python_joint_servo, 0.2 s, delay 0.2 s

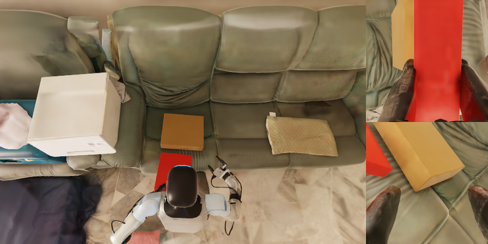R joints -2 -32 -1 28 -4 -49 29, 210 -189 636, 73 58 -36, 68 -58 44, 70. L joints 48 48 -20 -29 69 -1 18, 51 113 652, 68 -46 -56, -61 7 -79, 33. Camera 69 10 1797, 33 0 -95, 3 -100 1
right.servo_j([-0.031, -0.556, -0.024, 0.495, -0.073, -0.855, 0.514])
right.gripper.move(0.070)
left.servo_j([0.831, 0.836, -0.354, -0.510, 1.208, -0.013, 0.322])
left.gripper.move(0.033)

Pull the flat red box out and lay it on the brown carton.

right.servo_j([-0.194, -0.550, -0.069, 0.798, -0.439, -1.219, 0.273])
left.servo_j([0.977, 0.896, -0.268, -0.502, 1.252, -0.034, 0.662])
left.gripper.move(0.000)
